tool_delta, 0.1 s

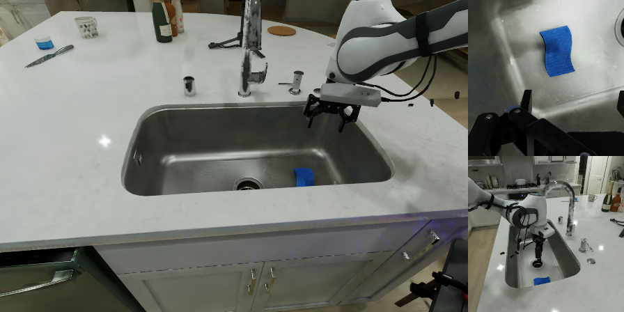R 292 439 591, 1 100 -1, -98 1 21, 87. Camera 464, 2 69 72, 100 -3 0

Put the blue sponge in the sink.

R498502501500500500501
